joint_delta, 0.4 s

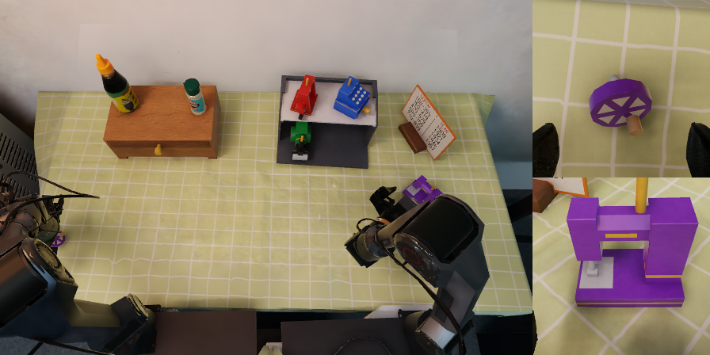R joints 38 113 -24 92 -62 -5, 278 -313 39, 58 -65 -50, -76 -65 -2, 98. L joints 41 91 -40 19 29 -69, 189 526 67, 7 32 -95, 99 7 10, 68. Camera -13 19 861, 40 2 -91, 2 -100 -1

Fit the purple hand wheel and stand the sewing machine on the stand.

R424539494413501534501 L459593451598550321501
